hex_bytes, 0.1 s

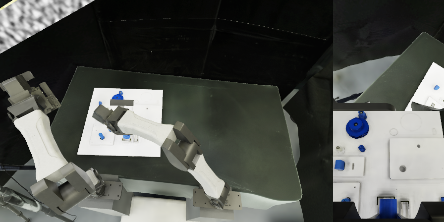R -163 830 381, 2 85 53, 100 -1 -3, 28. L -453 665 392, -44 68 59, 80 -1 60, 72. Camera 899, 2 86 51, 100 -3 0

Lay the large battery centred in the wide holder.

8068037F9800800800C36800800800800800800004
